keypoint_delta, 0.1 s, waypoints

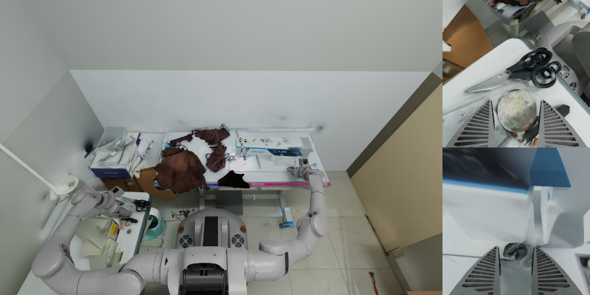R 524 1203 816, -6 74 67, 100 0 9, 60. L -564 1200 514, 19 96 22, 76 0 -65, 83. Camera 1233, 1 77 64, 100 -1 0

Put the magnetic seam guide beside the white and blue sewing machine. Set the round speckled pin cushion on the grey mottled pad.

R498500501506501501497500499 L501503499503500500495500504
